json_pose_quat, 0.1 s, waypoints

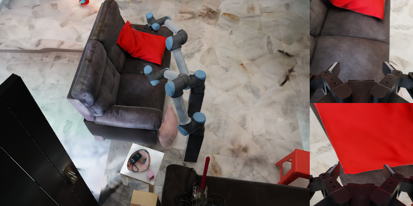R 550 -878 766, -6 -21 -98, 93 -38 3, 85. L 525 -272 753, 8 -53 -84, -99 -10 -4, 85. Camera 253 1661 3057, 6 -56 -82, -99 -10 0
{"right": {"position": [0.550, -0.878, 0.766], "rotation": [0.072, 0.826, 0.553, -0.084], "gripper": 0.085}, "left": {"position": [0.525, -0.272, 0.753], "rotation": [0.174, 0.709, -0.647, 0.219], "gripper": 0.085}}

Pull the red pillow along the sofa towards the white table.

{"right": {"position": [0.564, -0.926, 0.755], "rotation": [0.084, 0.781, 0.612, -0.093]}, "left": {"position": [0.532, -0.338, 0.759], "rotation": [0.168, 0.712, -0.646, 0.215]}}
